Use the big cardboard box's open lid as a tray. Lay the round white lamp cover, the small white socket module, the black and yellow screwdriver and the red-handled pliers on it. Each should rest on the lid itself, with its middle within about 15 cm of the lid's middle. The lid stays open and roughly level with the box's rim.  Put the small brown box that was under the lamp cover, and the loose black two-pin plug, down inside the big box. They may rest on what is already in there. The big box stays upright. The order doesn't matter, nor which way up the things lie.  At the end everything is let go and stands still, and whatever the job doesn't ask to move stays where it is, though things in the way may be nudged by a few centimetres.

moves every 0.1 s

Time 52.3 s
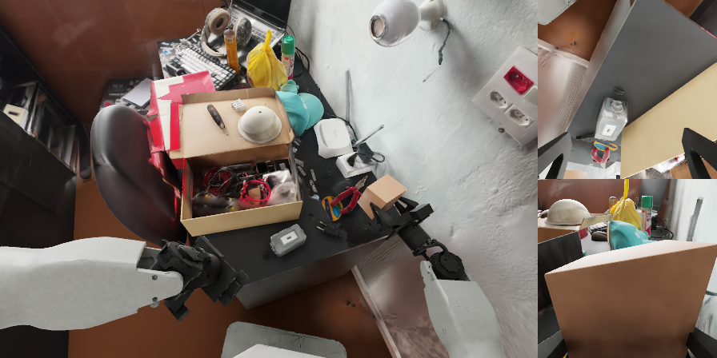C559 R579666336452503587587500548062e594645182 L477655285520595523425500566086e363578252 E510559

R502498499
R503498499
R502498500
R502498500
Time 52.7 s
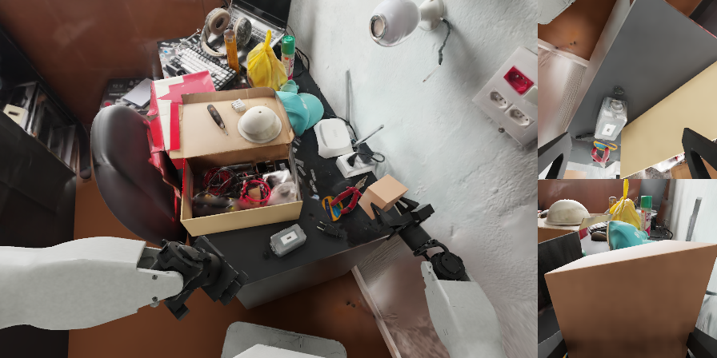C559 R579666336452504588588500548062e595645182 L477655285520595523425500566086e363577252 E510559

hold
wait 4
R487497500501496498490
R474495500502492496490
R466489500502488493490
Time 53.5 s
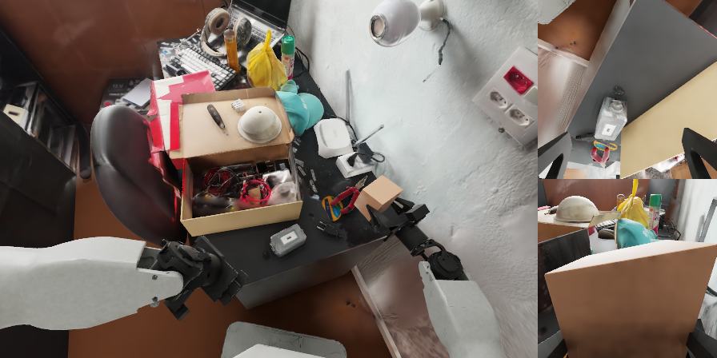C559 R573666335446505584584497554062e596645182 L477655285520595523425500566086e363577252 E510559

R464482501503487493490
R470478502504489493490
R466475501503488492490
R457472499502484490490
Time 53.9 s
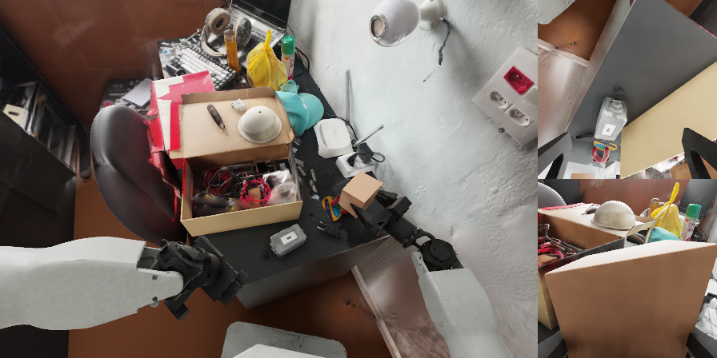C559 R559659334433509573572487568062e600644186 L477655285520595523425500566086e363577252 E510559

R451467498503482489490
R454463500503484488490
R454463500502485487490
R453462500502485487490
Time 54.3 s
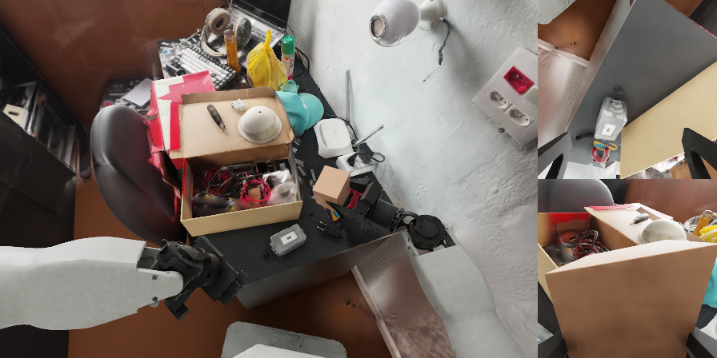C559 R539647332420521556551476583062e606643196 L477655285520595523425500566086e363577252 E510559

R451463500501485487490
R452463501501486487490
R460467503501489489490
R467472504501492490490
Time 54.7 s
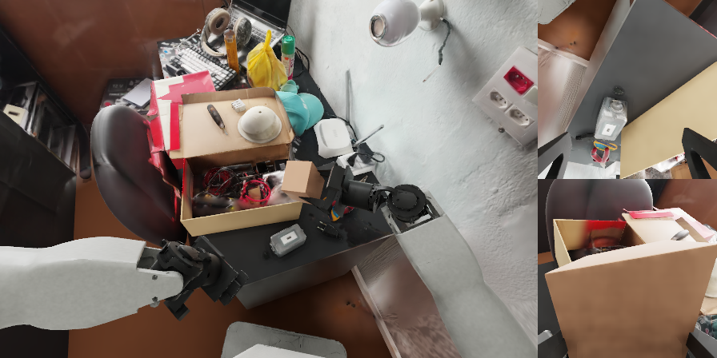C559 R520636330416536540530470591062e608642212 L477655285520595523425500566086e363577252 E510559

R469478503500493491490
R478483503500495494490
R475482503501495494490
R471484503500495492490
